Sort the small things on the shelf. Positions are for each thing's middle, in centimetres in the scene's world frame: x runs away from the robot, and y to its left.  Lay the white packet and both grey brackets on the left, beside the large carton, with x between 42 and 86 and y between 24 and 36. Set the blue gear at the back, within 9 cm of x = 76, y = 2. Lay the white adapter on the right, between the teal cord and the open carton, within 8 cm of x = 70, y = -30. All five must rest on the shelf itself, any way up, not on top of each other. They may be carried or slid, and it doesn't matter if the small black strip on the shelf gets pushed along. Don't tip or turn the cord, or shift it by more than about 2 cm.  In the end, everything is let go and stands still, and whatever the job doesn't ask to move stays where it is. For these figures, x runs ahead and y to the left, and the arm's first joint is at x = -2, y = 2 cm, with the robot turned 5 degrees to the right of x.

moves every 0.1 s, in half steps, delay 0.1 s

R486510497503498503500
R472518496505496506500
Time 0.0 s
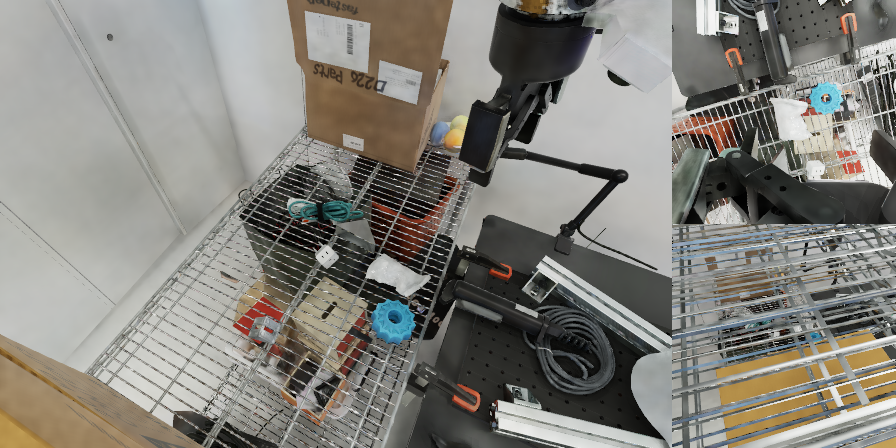C552 R549576328513599496429507430088e643485271

R439540491511490514500
R416560486515488519500
R393580480518484525500
R379592476520482528500
R380592478520482528500
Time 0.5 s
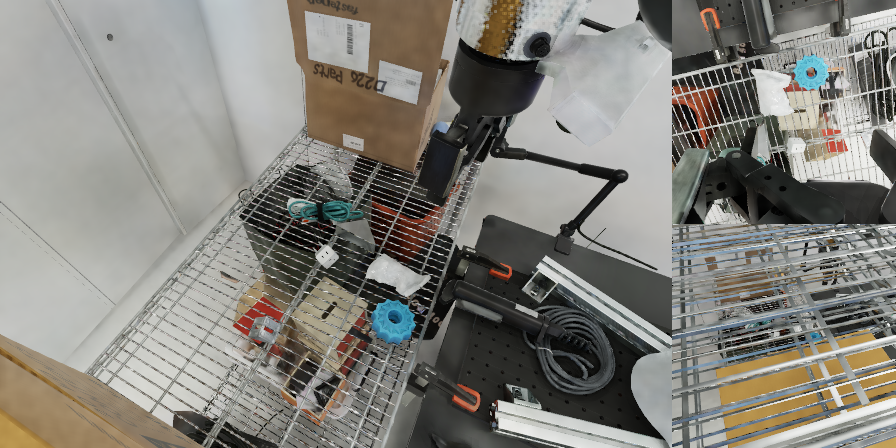C552 R535583326502600504434505425088e639485273

R387588482520482528500
R401576486518484525500
R413566489515486522500
R428554491512490519500
R441544493511492517500
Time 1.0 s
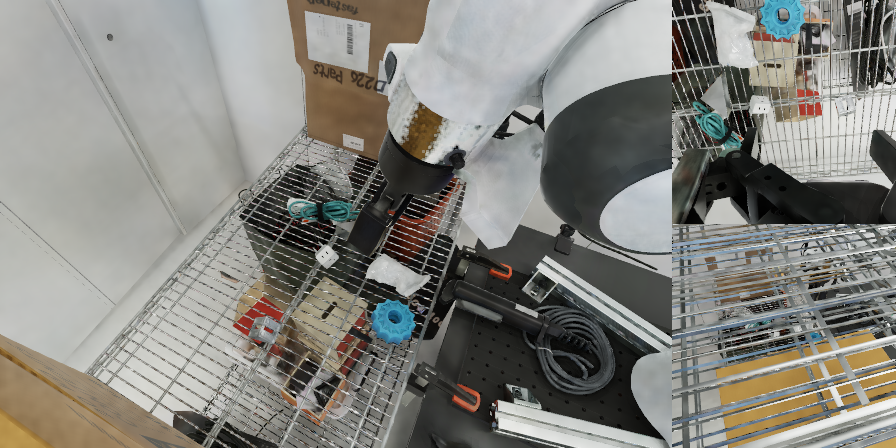C552 R514598323485598514442503418088e628484278

R456532494507494513500
R470524498507494510500
R484514501504498507500
R493506501
hold
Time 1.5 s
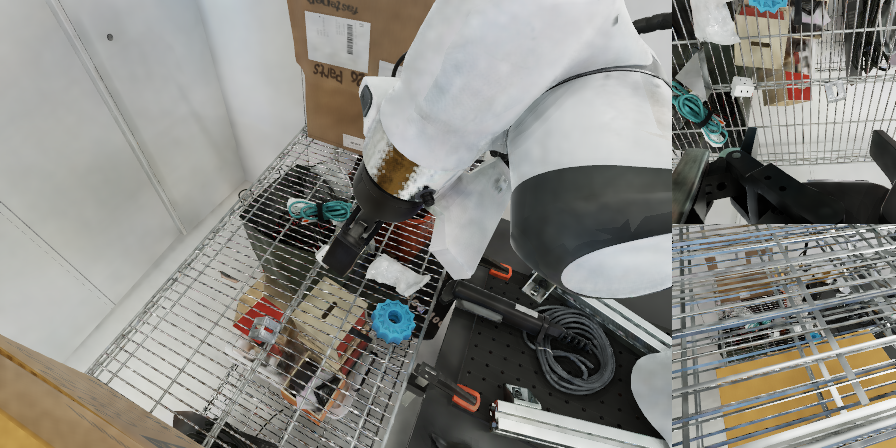C552 R507603321478596517445502416088e621485281

hold
R501500504
R501500504
R503500503
R506502503
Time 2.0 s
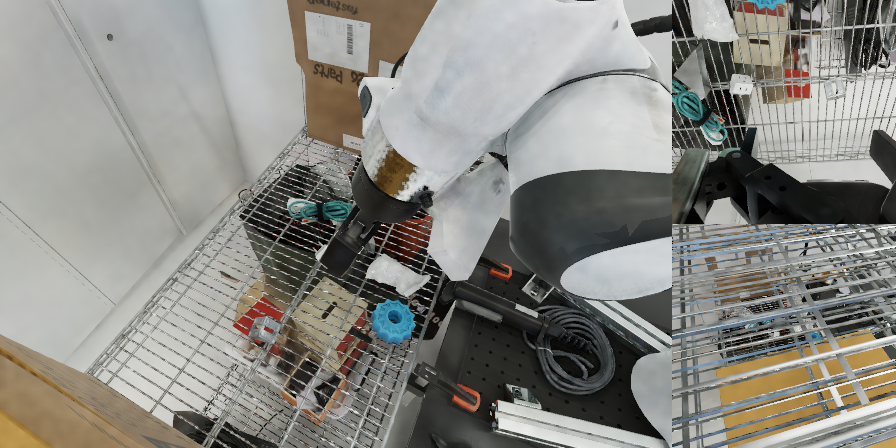C552 R506603321477596517445502416088e621485281

R504502502
R504500502
hold
hold
hold
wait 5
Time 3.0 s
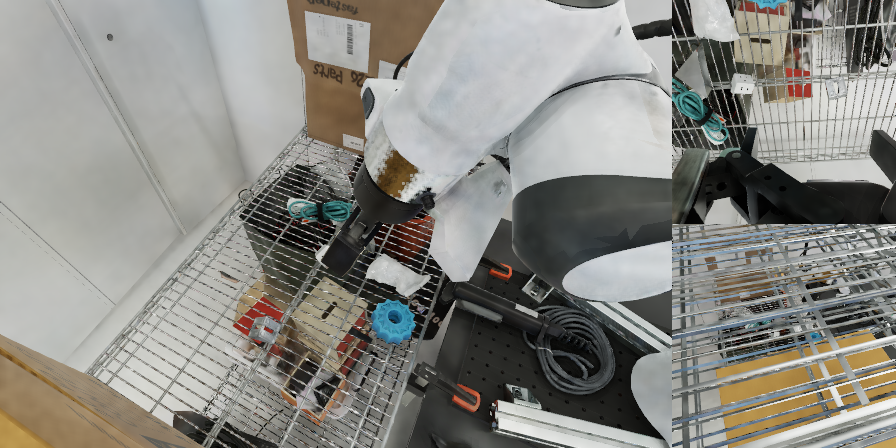C552 R507603322477596518445502416088e621485281

hold
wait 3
R492512497500498500481
R483522497500496500481
R462550495500492500485
R444576493499488501495
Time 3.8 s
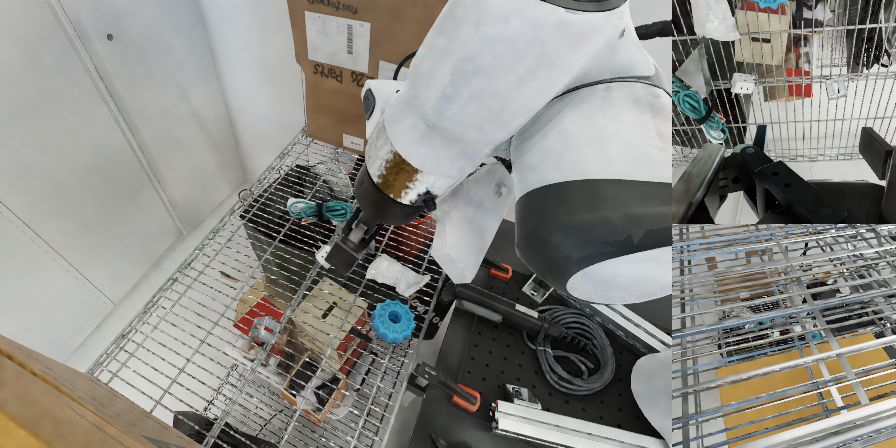C552 R506604321476595518446503416072e620485282

R421610492497486503500
R400632493497482503500
R387646494496482504500
R378656496494482503500
R381656502494482503500
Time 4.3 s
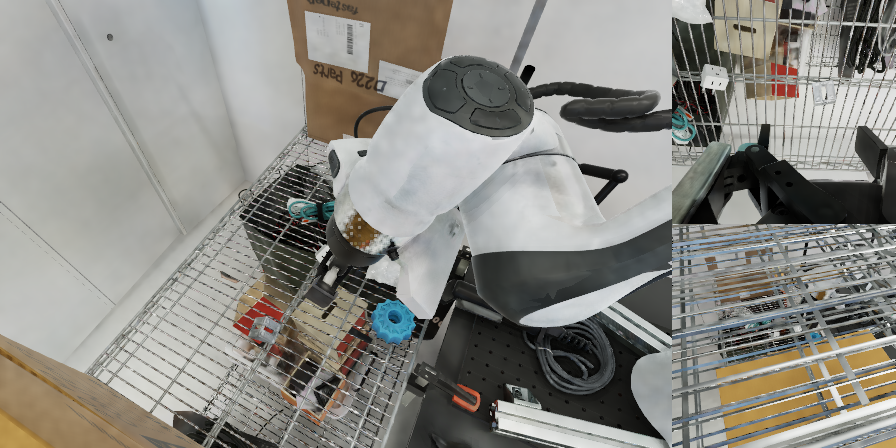C552 R496621318472595517456503410070e604490291

R384654502497482503500
R392642502499484501500
R402634504501484501500
R413618507501486501500
R425608510503488503500
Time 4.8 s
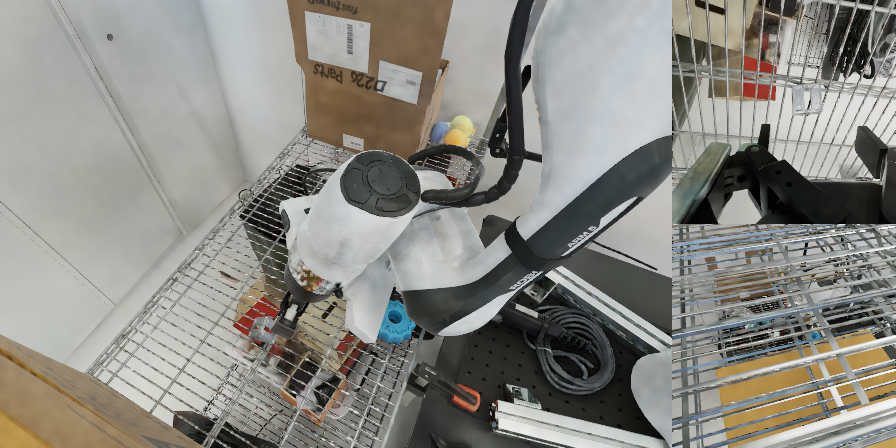C552 R481644316469595511466499406070e581505301

R436592514503490503500
R447582514504490502500
R459566514504492502500
R467554515506494500500
R477540513504494499500
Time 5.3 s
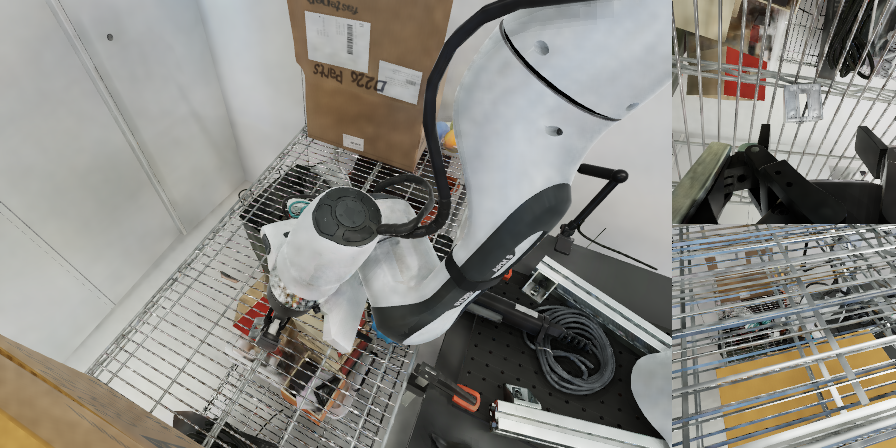C552 R473656317467594509470498405070e571515304

R481530512504496499500
R486524511504496499500
R490522510504496499500
R491522508504496499500
R491524508504496499500
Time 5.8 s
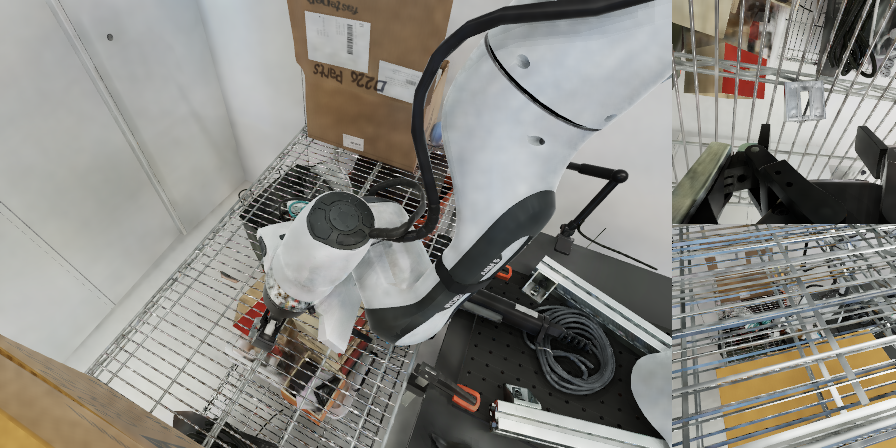C552 R472657317467594509470498405070e570518304

R493522507
R494516505
R494508503
R497502503
hold
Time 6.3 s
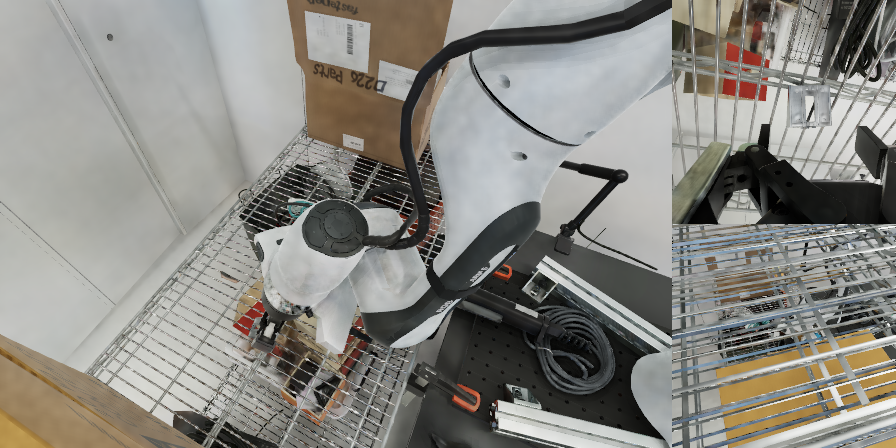C552 R470661318467594510472500404070e568520304

R501496501
R503496500
R504496499
R504496499
R504496499
R504496499
R504496499
R504496499
R504498499
R504496499
R504496499
R504498499
R504498499
R504498499
R504500499
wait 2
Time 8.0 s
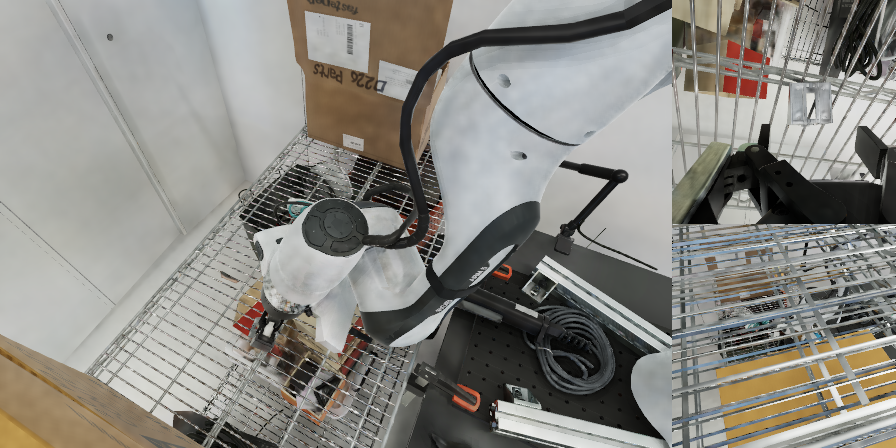C552 R470660318467594510472500404070e568520304

hold
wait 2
R493510498500492500500
R487522498500484500500
R482540498500478500500
R476556501499478499500
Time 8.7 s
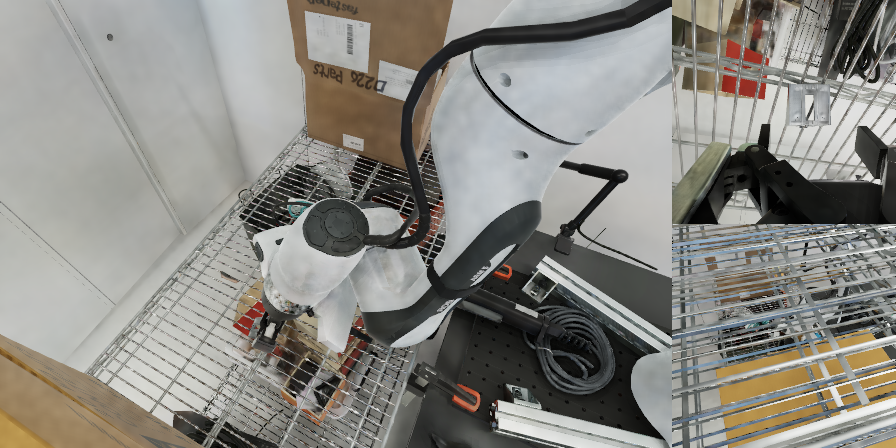C552 R471661318467594509475501403070e567520304

R469562505499484501500
R464560506499490501500
R463552505497494503500
R463542502
R466534502
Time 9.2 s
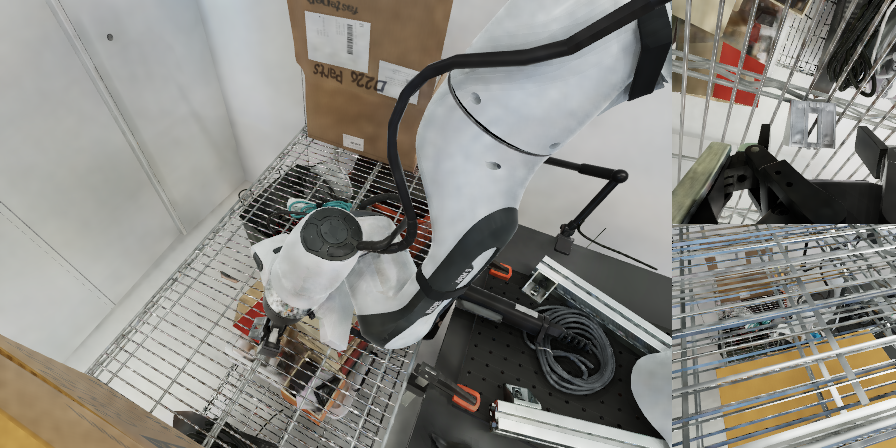C552 R470668318468595507482501402070e565526308

R469528505
R473524503
R476520504
R477518502
R477516502
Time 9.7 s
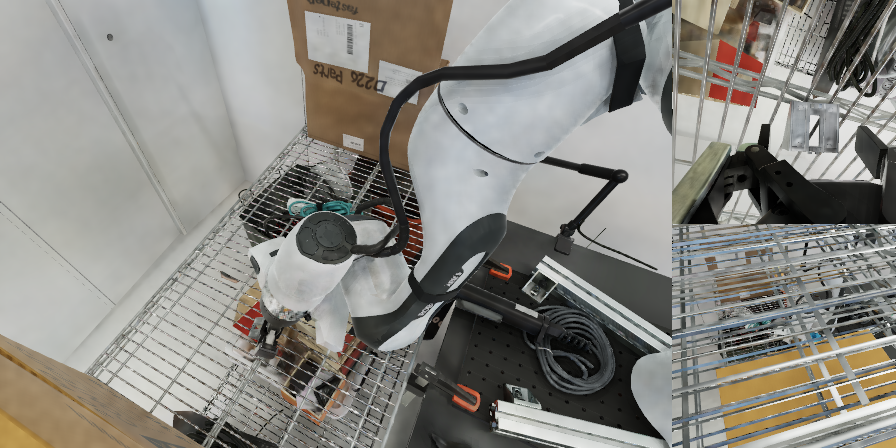C552 R468670318468594506483501401070e564528309

R480516502
R480516502
R483516502
R487512501
R492506500
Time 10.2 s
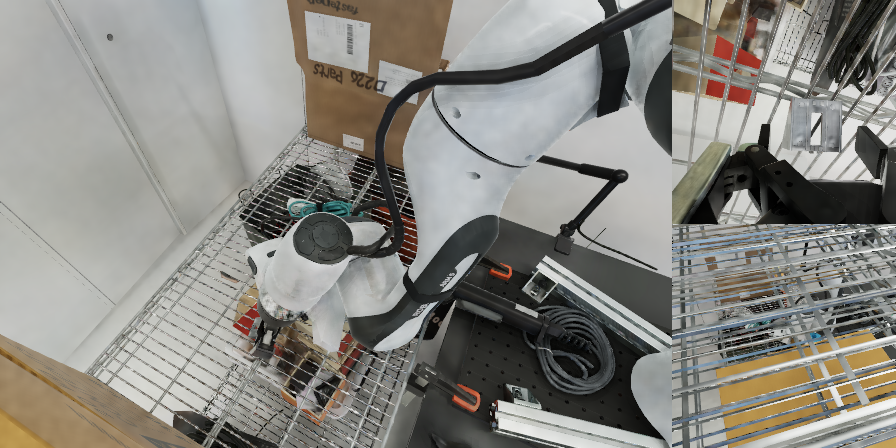C552 R467671318467594505483500401070e564530309

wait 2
R503496500
R503496500
R506498500
R506498500
R506498500
R506498500
R506498500
R506498500
R506498500
R506498500
R506498500
R506498500
R504496502
R503496500
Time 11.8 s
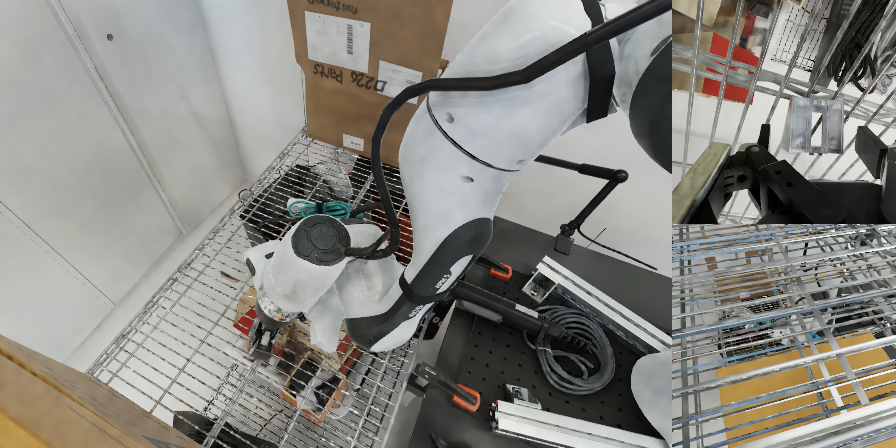C552 R466672318466594505484499401070e563532310

R501496501
R501496501
hold
hold
hold
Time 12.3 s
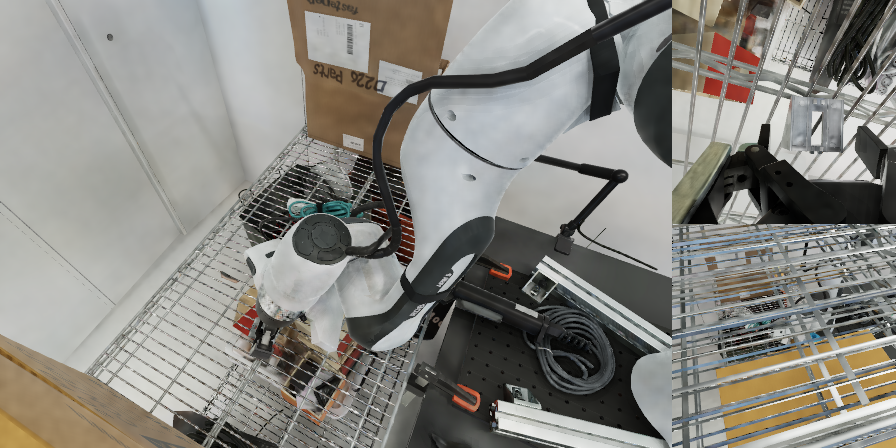C552 R466672318466594505484499401070e563531310

hold
hold
R500502500500500500460
R500502500500500500460
R500502500500500500460
R499500499500500500460
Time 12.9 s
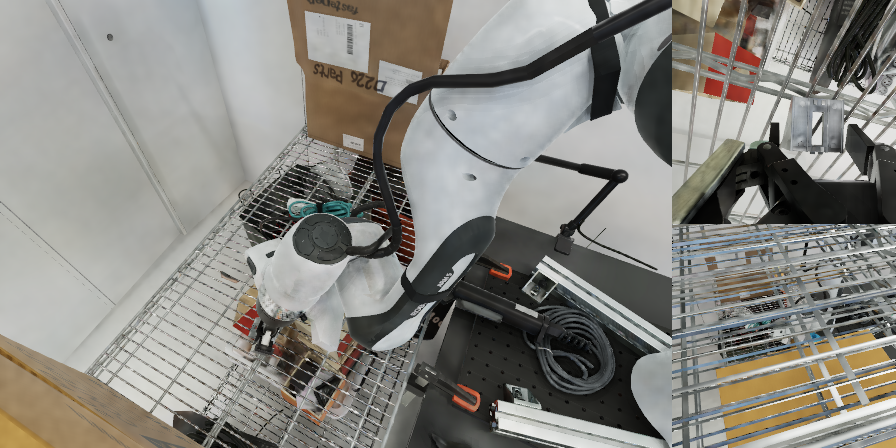C552 R466672318466594505484500401052e563531310

R499500499500500500460
R499500499500500500460
R499500499500500500460
R499500499500500500460
hold
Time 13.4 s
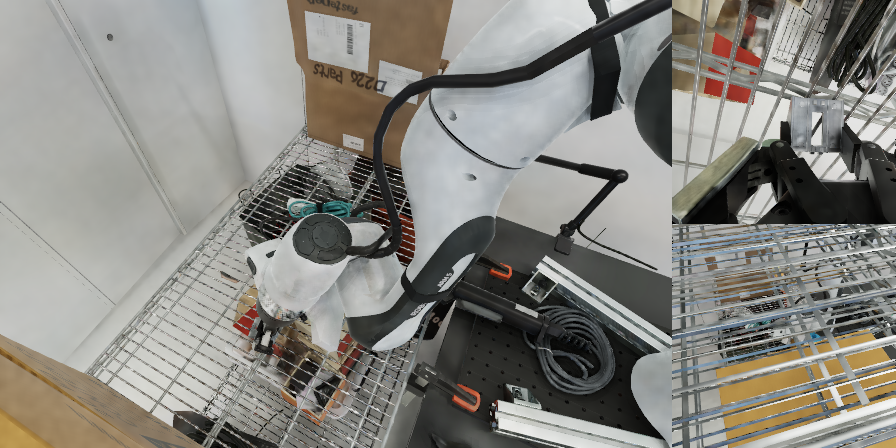C552 R466672318466594505484500401042e564531310

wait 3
R499484499
R499470499
R499436499
R500406497
R479390478500480497490
R459384459502460496490
R428414436500444494490
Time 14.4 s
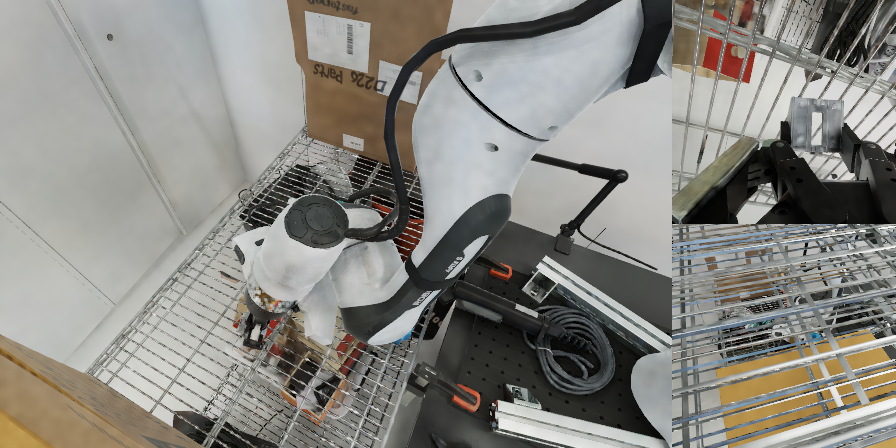C552 R462659316464593504489500401042e567526311

R405450422499436496490
R386504420497434497490
R375548423496434498490
R396590447494448500490
R419612475493462501490
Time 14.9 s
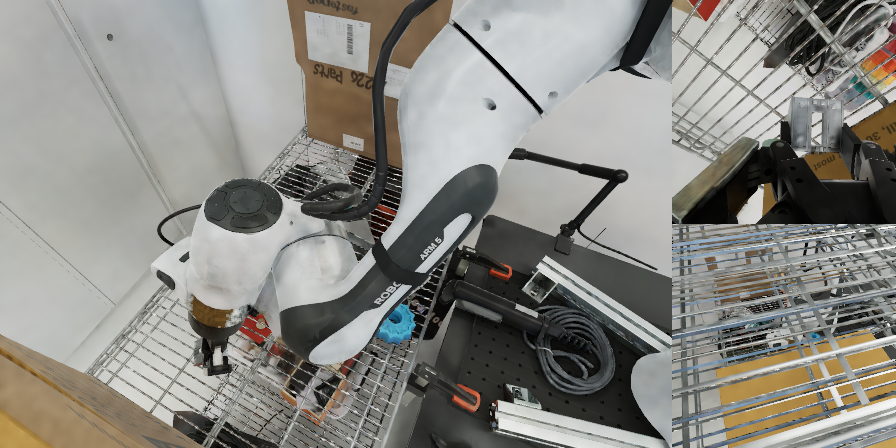C552 R448651299468595493531503405042e568529317

R443608498493480501490
R459592511493492501490
R467564515
R470544515
R473528512
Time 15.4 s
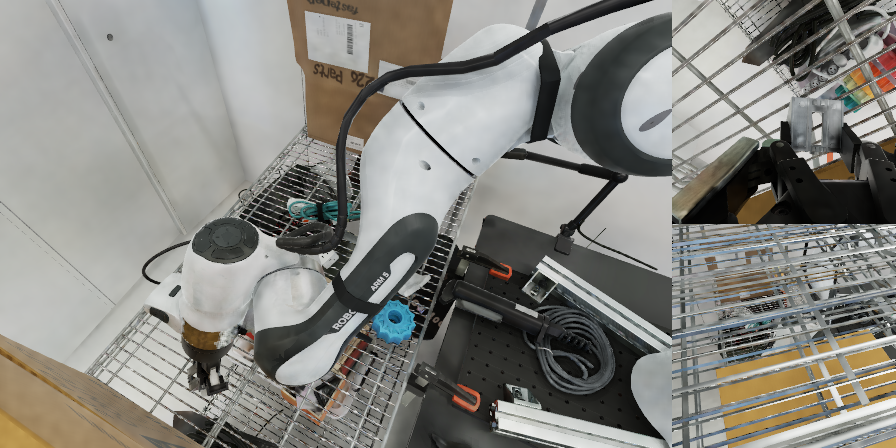C552 R443668296470594486543500410042e561547319

R476522512
R478518512
R480518514
R481514515
R483512516
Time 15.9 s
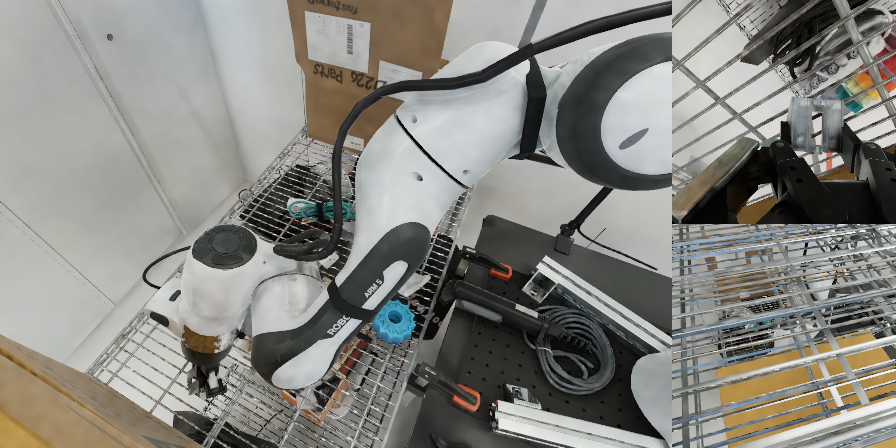C552 R442670296470594485543500410042e561550318

R483510516
R484508518
R484508515
R487508512
R491508508
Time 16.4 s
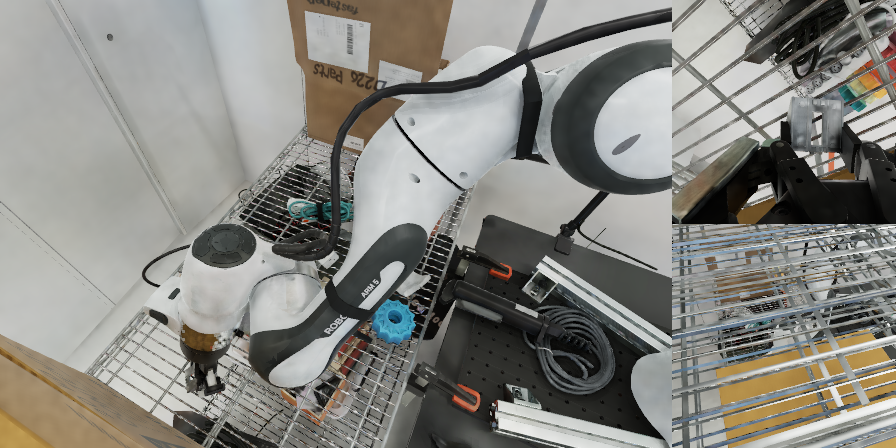C552 R440671297469594485543500410042e560551318

R496506504
hold
hold
R503500497
R504500499
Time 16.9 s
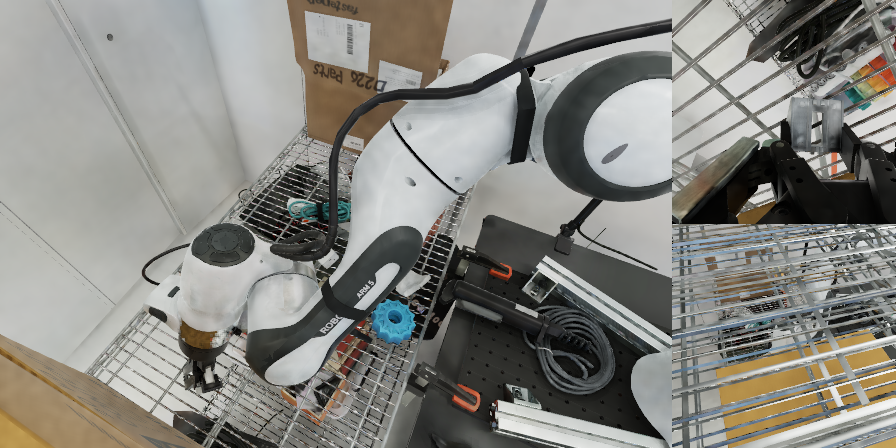C552 R439672298468594485542500409041e560553318

R504500499
R504500499
R504500499
R504500499
R504500499
R504500499
R504500499
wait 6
R503498500500500500526
R503498500500500500526
R503500500500500500526
R500498500500500500519
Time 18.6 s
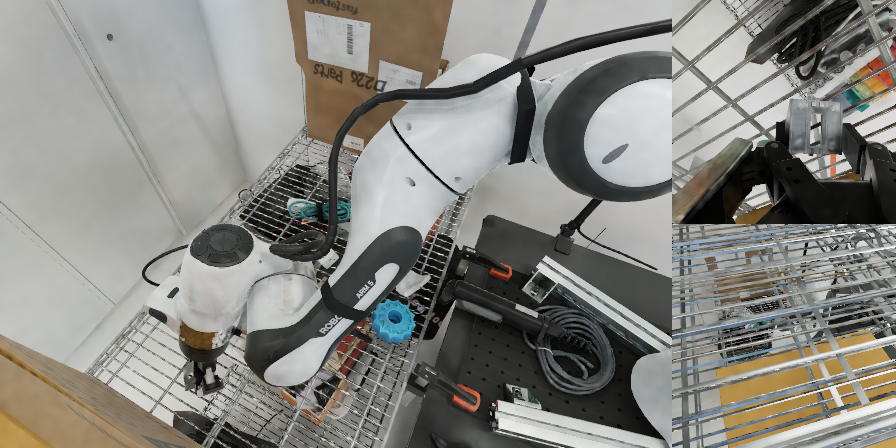C552 R440672298469594485543500409053e560553318

R499496501500500500510
R497494503
R497494503
R497494503
R499494501
R499496501
hold
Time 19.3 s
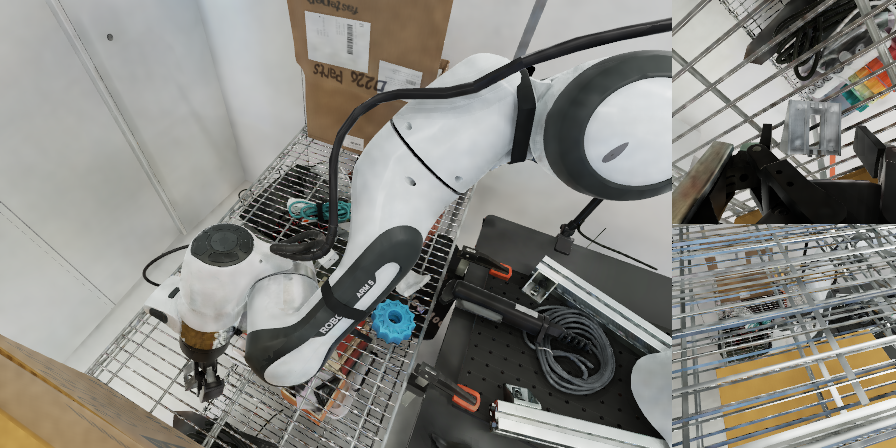C552 R440672298469594485543499410068e560553319

hold
hold
R506484503
R511468506
R524436511
R539408515501502499500
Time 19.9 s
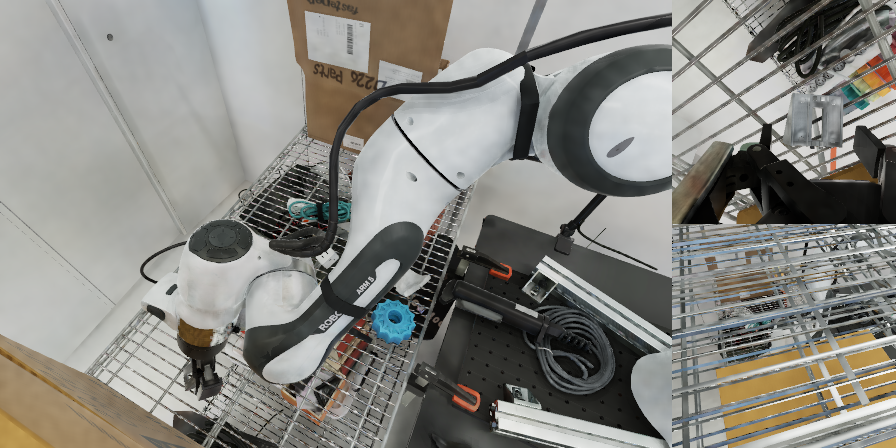C552 R439670298469594485542500409068e561551319

R569396545506516486500
R597396571509530475500
R619420600512540466514
R631444619512546464514
R633474633512548464511
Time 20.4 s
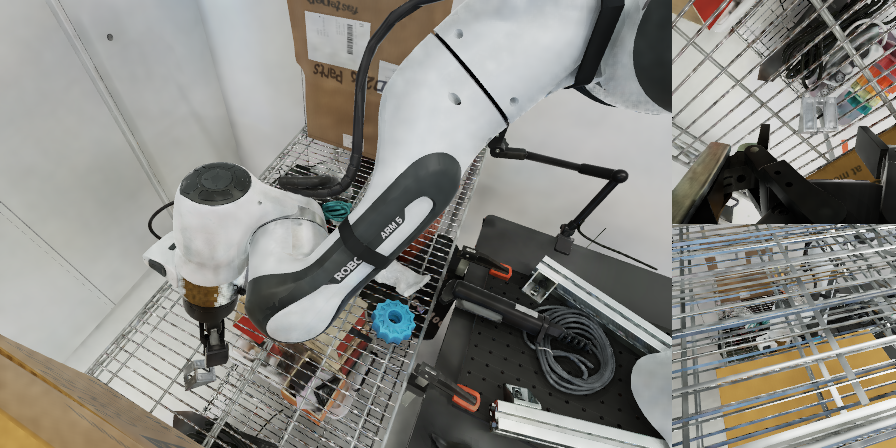C552 R450653309478597491531498405075e568534321

R629492637511550465500
R622500635508550465500
R615502631505550465500
R608500629504550466500
R602498629501550466500
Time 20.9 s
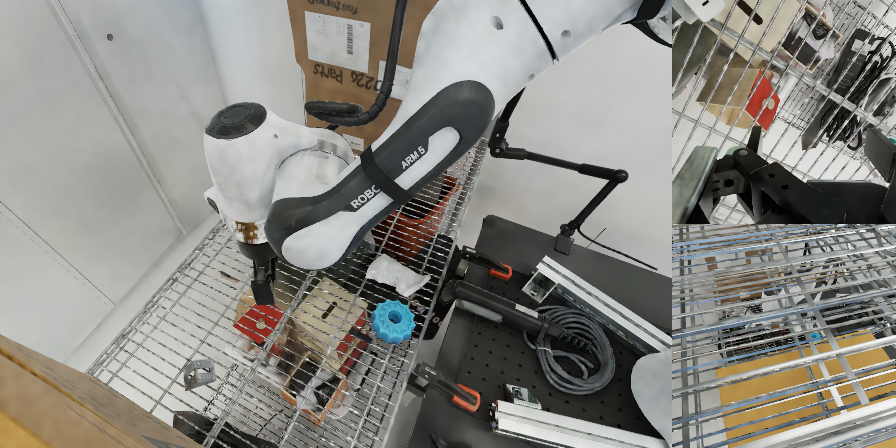C552 R474652335502600498502498400082e575524323

R596498632500550467500
R589498633498550469500
R582502631497548470500
R575506627494548470500
R564518615494544473500
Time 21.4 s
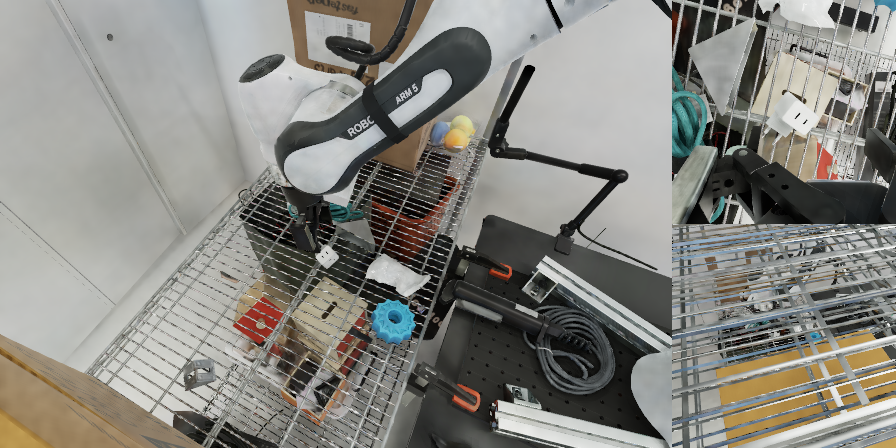C552 R498650360525597492472499404082e579524328

R553528606492540477500
R543546583492536480500
R536556568495532483500
R523564545496528487500
R512566527498522489500
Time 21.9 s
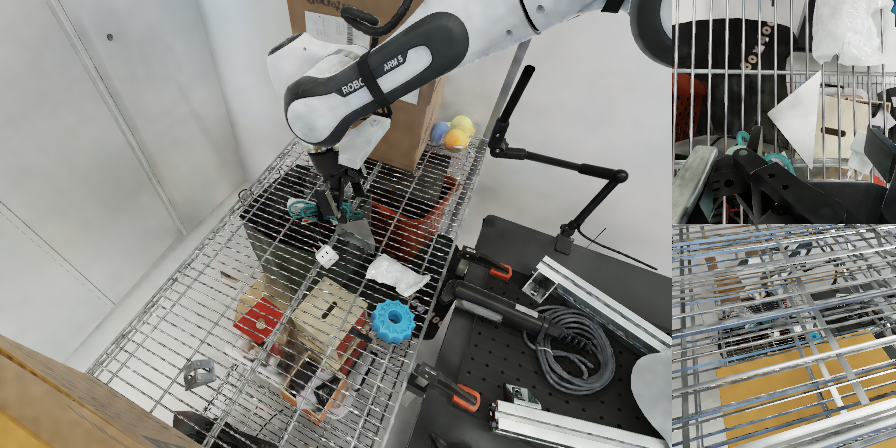C552 R513652376536591478452498412082e580532335

R501556516500516492500
R493546510503512494500
R487532510506508497500
R486522511506506497500
R485518514507506499500
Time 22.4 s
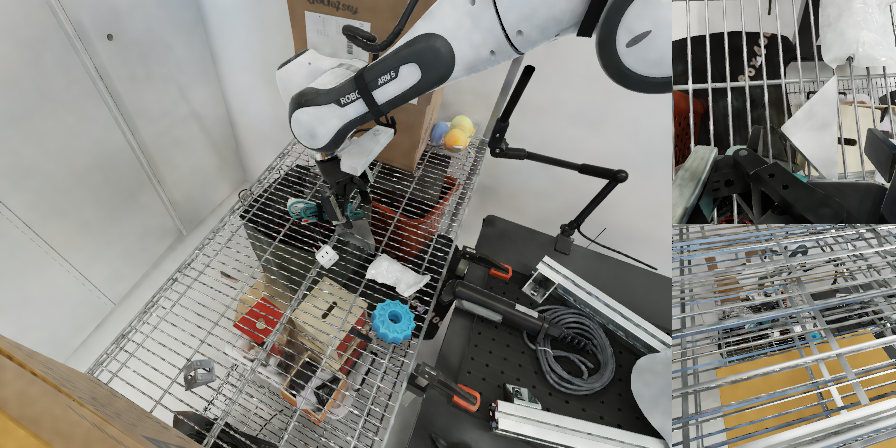C552 R516659377538589473447498415082e579539337

R484516512506506500500
R486518511506504500500
R487518512506504500500
R488518511504504499500
R490514510
R493510507
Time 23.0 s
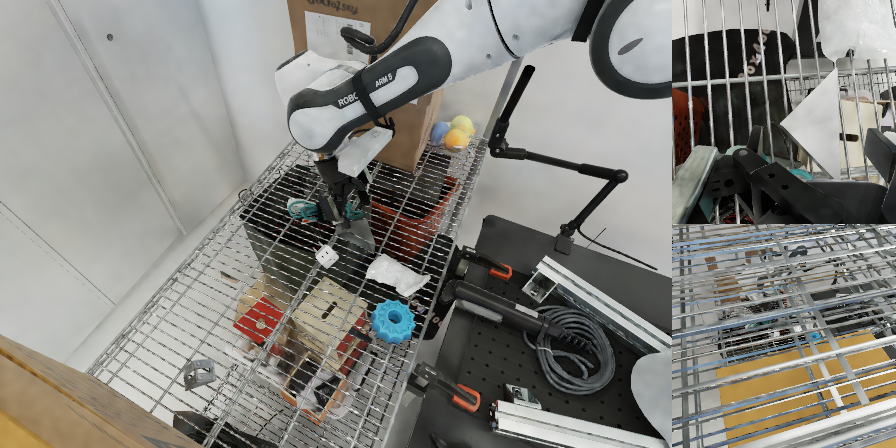C552 R515660378538589474445499417082e578540337

R497504506
hold
R503496503
R504496502
R504496499
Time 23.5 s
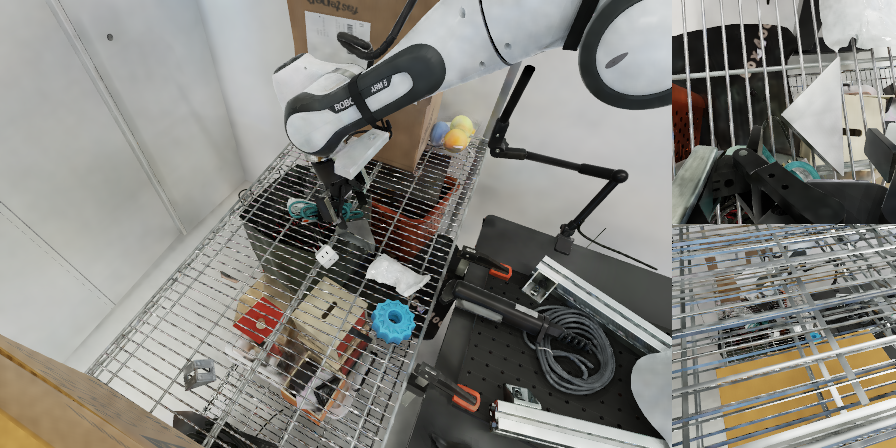C552 R513661379537589474444499417082e577542337

R506496497
R506496497
R504498499
R504498499
R503498500
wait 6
R506512492500498500500
R510528485
R515542481500496500500
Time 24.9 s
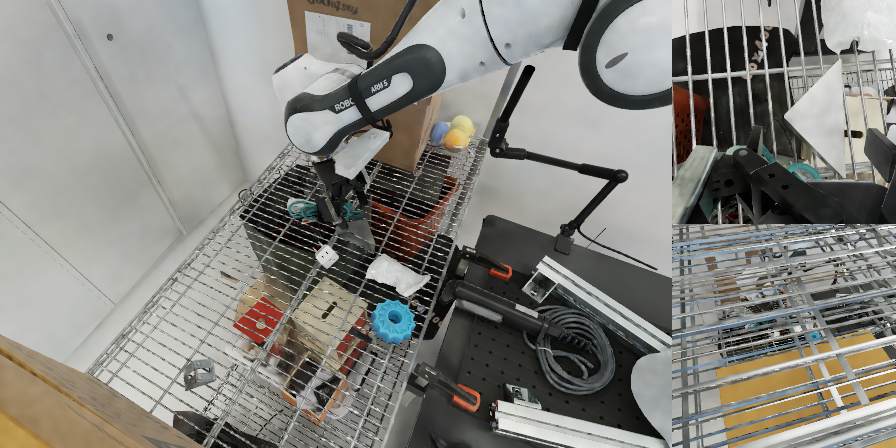C552 R514661378538589474445500417082e577542337

R518552481
R513552488
R510548493
R506538497503500506500
R501532499503500506500
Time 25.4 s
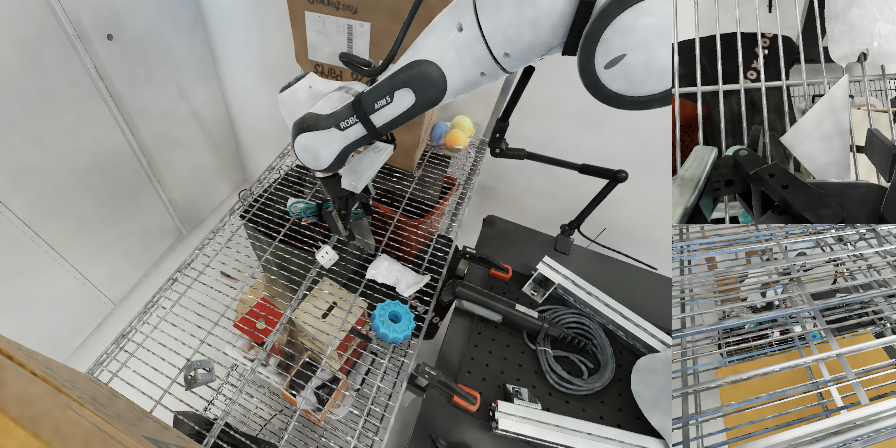C552 R518667375540588474446500416082e577542337

R497524500503502506500
R496520501503502506500
R494516503503502506500
R494514503
R496514504
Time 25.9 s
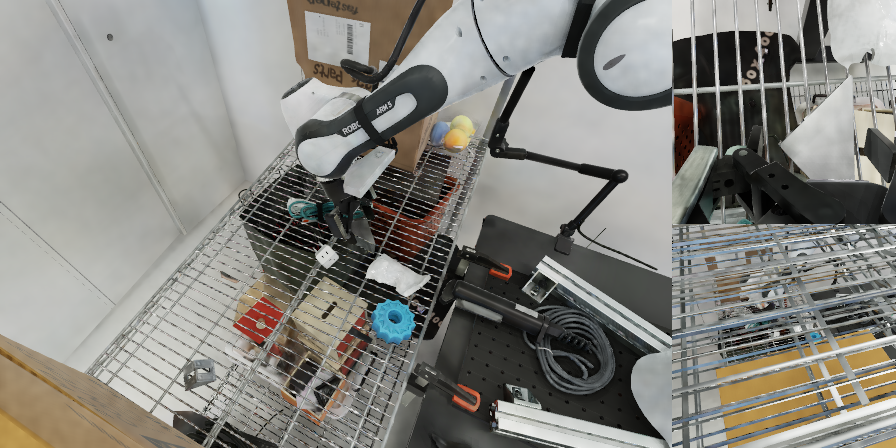C552 R519669375540588475447500415082e577542337

R496514504
R497512503
R499508501
R497504500
hold
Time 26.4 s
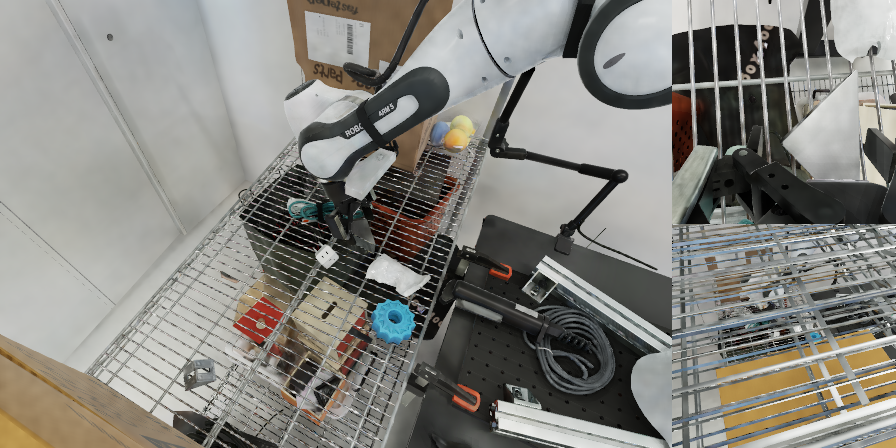C552 R518671375538589475446500416082e578542338

hold
hold
R499498499500500500460
R499498499500500500460
R499498499500500500460
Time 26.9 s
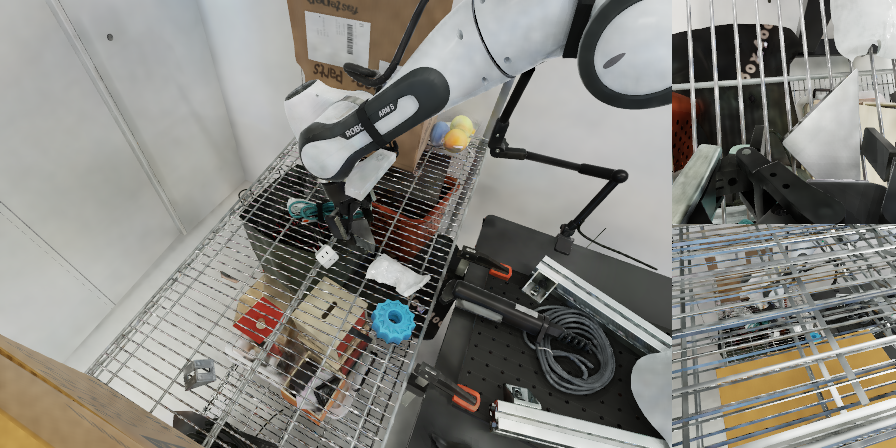C552 R518671375538589475446500416074e578542338

R499498499500500500460
R499498499500500500460
R499500499500500500460
R499500499500500500460
R499500499500500500460
